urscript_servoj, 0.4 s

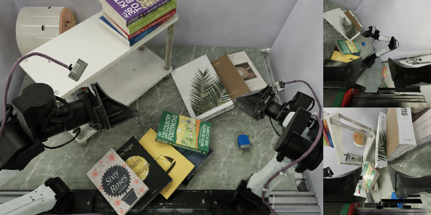R joints -33 100 46 6 -74 19, 349 -338 118, 69 70 -19, 17 -41 -89, 86. L joints -43 46 68 -31 16 -52, 139 69 408, 50 -85 -13, -45 -39 80, 83. Camera -180 6 957, 52 -4 -86, -1 -100 4
servoj([-0.5828, 1.7514, 0.8019, 0.1103, -1.2981, 0.3231]) # right
rq_move(0) # right
servoj([-0.7429, 0.8033, 1.1954, -0.5435, 0.2781, -0.9035]) # left
rq_move(9) # left

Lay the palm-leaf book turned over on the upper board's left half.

servoj([-0.5761, 1.7924, 0.7405, 0.2294, -1.3446, 0.4203]) # right
servoj([-0.7459, 0.8125, 1.2018, -0.5528, 0.2717, -0.9051]) # left
rq_move(7) # left
